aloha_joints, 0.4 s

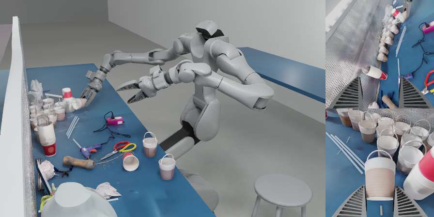R joints -86 -64 13 -75 22 -33 54, 306 -572 75, 64 22 -74, 40 -91 7, 60. L joints 102 64 -25 -143 -13 20 -44, 248 116 320, 64 -64 -43, -64 -13 -76, 84. Base. Camera 731 1595 818, -39 -85 -34, -91 42 0
[1.773, 1.122, -0.429, -2.491, -0.225, 0.358, -0.776, 0.70, -1.506, -1.114, 0.232, -1.311, 0.387, -0.574, 0.948, 0.50, 0.000, 0.000, 0.000]

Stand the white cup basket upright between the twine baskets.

[1.729, 1.107, -0.387, -2.508, -0.314, 0.476, -0.743, 0.71, -1.678, -1.105, 0.416, -1.521, 0.434, -0.681, 0.896, 0.48, 0.000, 0.000, 0.000]
